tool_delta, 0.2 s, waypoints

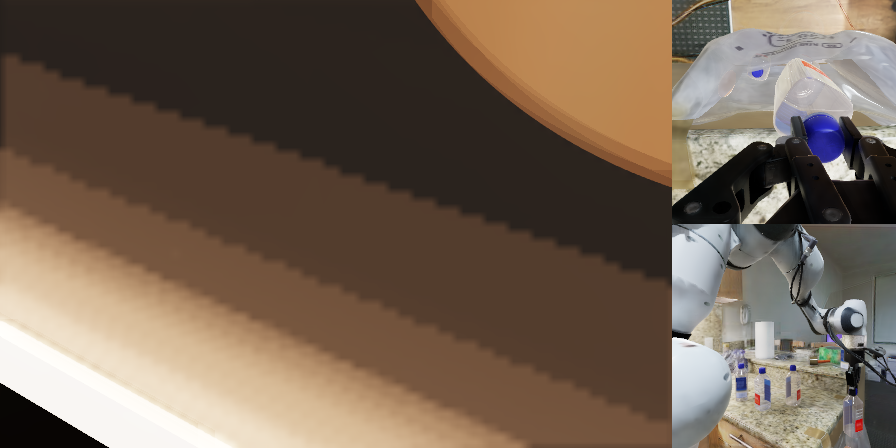R -31 634 1169, 3 100 -1, 86 -3 -51, 30. Camera 741, 0 63 78, 100 0 0

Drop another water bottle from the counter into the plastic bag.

R499500524503499500470
